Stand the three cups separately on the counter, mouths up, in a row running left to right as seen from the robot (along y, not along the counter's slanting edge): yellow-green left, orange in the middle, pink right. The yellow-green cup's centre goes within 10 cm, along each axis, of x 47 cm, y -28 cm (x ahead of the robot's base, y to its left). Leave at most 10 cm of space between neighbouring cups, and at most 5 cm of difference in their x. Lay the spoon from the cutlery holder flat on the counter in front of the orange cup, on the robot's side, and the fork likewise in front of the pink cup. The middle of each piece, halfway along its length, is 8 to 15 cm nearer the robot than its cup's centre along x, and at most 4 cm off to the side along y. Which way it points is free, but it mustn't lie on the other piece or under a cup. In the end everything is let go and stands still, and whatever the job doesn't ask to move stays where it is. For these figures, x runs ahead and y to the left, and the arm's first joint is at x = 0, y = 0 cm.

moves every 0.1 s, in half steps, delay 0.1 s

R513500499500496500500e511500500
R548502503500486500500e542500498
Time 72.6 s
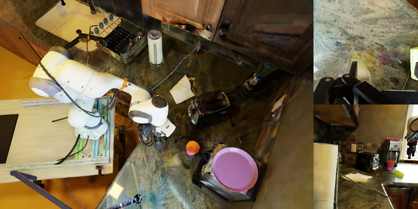C562 R499780330496598481488518598087e394669370

R599508506502472499500e586504494
R653520513504456499500e634510491
R693538521508446499500e673524486
R713560528510442498500e694538480
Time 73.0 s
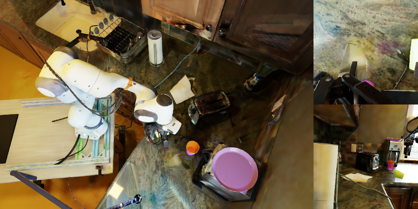C562 R510780333500598481475518595087e402670370

R710574532510444498500e693552476
R685574528510450498500e670558474
R641560520510462498500e627550478
R591534507508478499500e578534485
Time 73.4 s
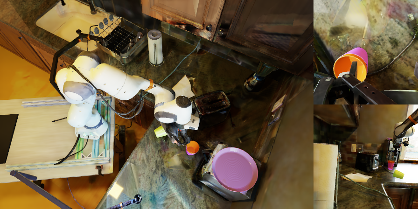C562 R536790339506599486451515586087e425675368

R553510499506488498500
R528494495503494497500
R518488497
R513488499
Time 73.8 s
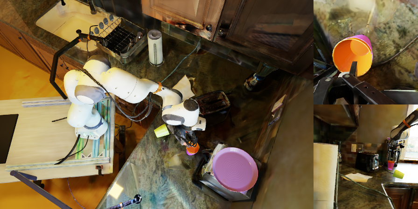C562 R544794340506599488446514583087e433679367

R510490498
R508492499
R504496499
hold
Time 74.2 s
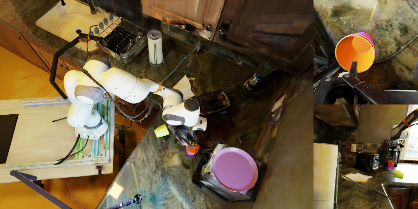C562 R545793339507599489445513582087e433679367

hold
hold
hold
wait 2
R509510486500500500460
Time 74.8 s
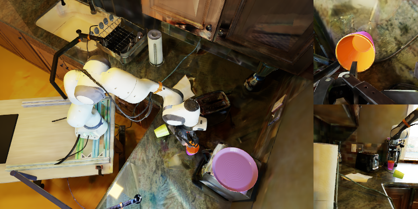C562 R546792339508599489445513582087e433679366

R521520470500500500460
R522540468500500500460
R521556472500500500464
R517556483500500500474
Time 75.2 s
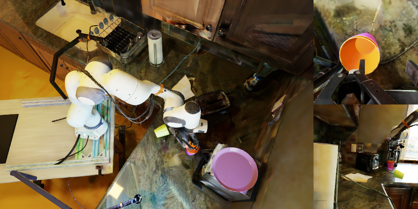C562 R546795337507599489445513582061e435680365

R513548490500500500483
R513528495498500501492
R511512496
R509502496
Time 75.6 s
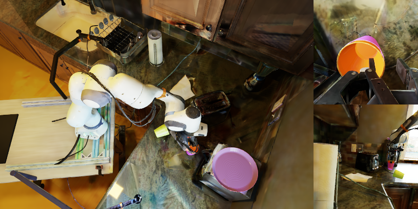C562 R547802335506599490445512582039e439682364

R507498495
R505500496497500499460
R503502497497500499460
R503504497497500499462
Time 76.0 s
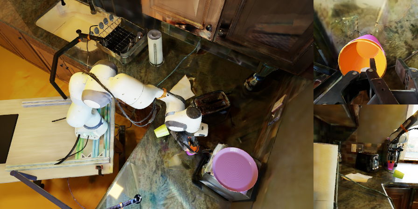C562 R548802335507599490445512582032e440683364

R501504497497500499472
R501502497498500501481
R499502498498500501491
R499500498500500500495
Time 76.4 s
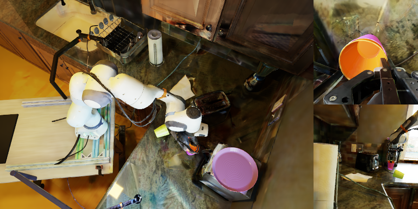C562 R549802335507599489445513582004e440683364

R499500498500500500495
R499480498500500500495
R499460498
R497426499
R492398501
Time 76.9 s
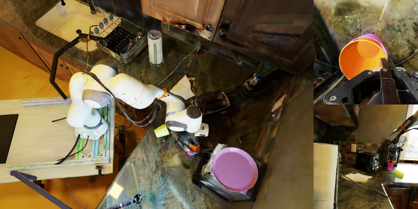C562 R550800335508599489445514582004e440682364

R488380503
R485374506
R481410507
R482446509
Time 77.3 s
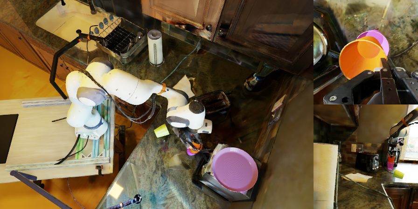C562 R551786334509599488446515583004e435680365

R482478509
R485494510
R485496510
R487496510
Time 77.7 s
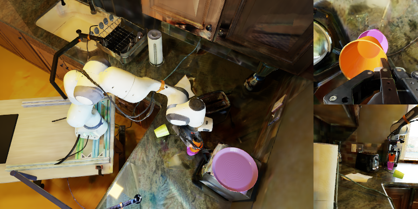C562 R550781334509599488446515583004e433678366

R488494509
R492494507
R495492509
R496494506
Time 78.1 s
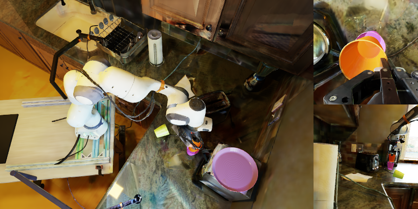C562 R549782334507599488445514582004e433678366

R497496503
hold
hold
R497504499
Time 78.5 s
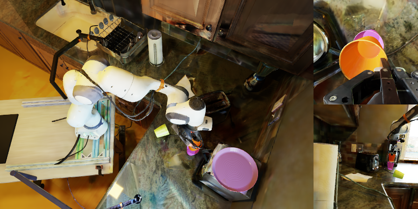C562 R549781335507599489445513582004e432678366

R497504499
hold
hold
hold
hold
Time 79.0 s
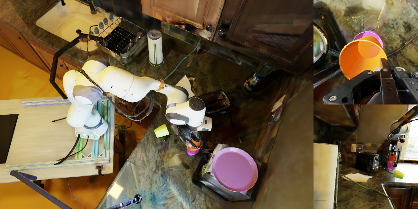C562 R548781335507599489445513582004e432678366

hold
R482498477
R464498452
R451496435
R443496426
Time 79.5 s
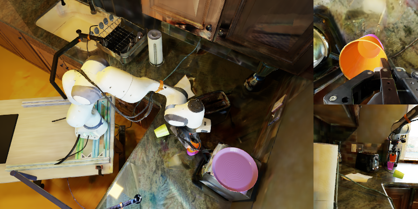C562 R546781332506599489445512582004e431677365

R439494425
R437496428
R454496447
R454510449
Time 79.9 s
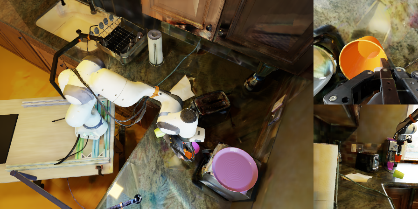C562 R536780320506599489445512583004e426675364

R455522447
R450532438
R461556451
R476574466
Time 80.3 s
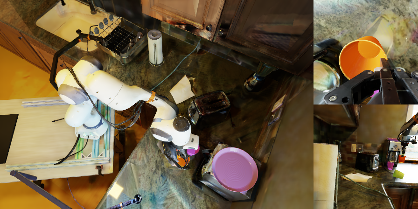C562 R529783312506599490445512583004e423674363

R492590484
R503574492
R510580492
R512586491
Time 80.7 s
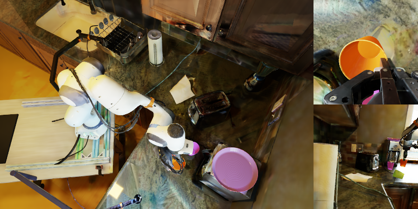C562 R525794310506599490445512582004e425675362

R513568489
R511558489
R513544489
R513528489
